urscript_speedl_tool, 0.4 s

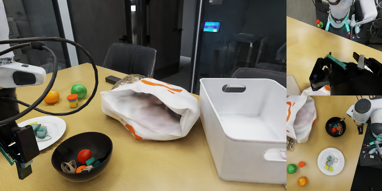R -270 285 252, -4 99 -16, -94 2 35, 85. Camera 447, -1 45 89, 100 3 0

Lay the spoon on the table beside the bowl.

speedl(in_tool([-0.096, -0.041, -0.011, -0.01, -0.10, -0.15]), a=5)
rq_move(46)
